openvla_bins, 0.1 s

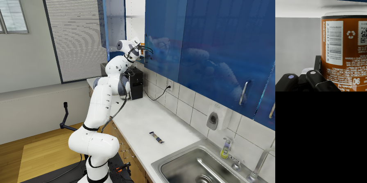R 58 -402 1417, 57 -18 80, -82 -23 52, 58. Camera 941, 0 -91 -42

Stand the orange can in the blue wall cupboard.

128 129 128 128 128 128 51
